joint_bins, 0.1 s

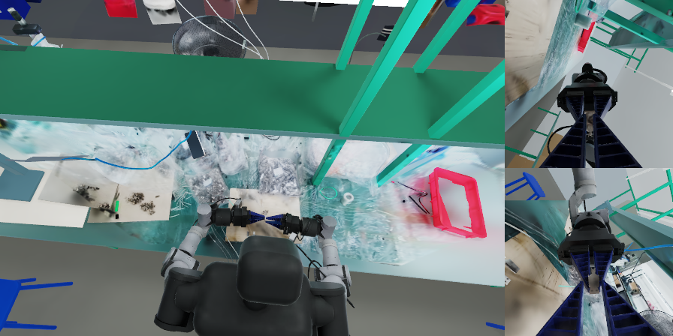R joints -26 -22 7 -50 -115 89 91, 342 -45 145, 0 100 1, 43 -1 90, 22. L joints -25 20 -17 -60 119 71 86, 357 -21 139, 15 -99 -7, 43 0 90, 10. Camera 7 21 1367, 45 2 -89, 9 -100 2

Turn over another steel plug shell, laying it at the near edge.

132 125 127 119 130 126 121 55 134 135 126 109 120 117 118 0
